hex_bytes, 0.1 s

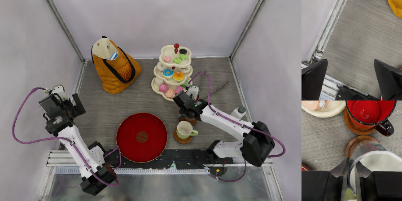R 161 842 431, 11 74 66, 98 3 -19, 9. L -422 716 366, -32 65 69, 91 1 42, 86. Camera 963, -4 86 50, 100 4 0

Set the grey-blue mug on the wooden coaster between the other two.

7FC7FF7FE800800800FFF800800800800800800018
